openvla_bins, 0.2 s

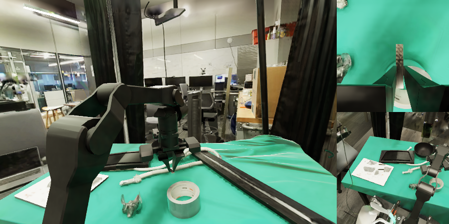R 9 184 494, 6 95 30, 98 -12 18, 7. Camera 397, -5 -98 -21

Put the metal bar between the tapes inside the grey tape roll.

144 128 100 121 140 132 6
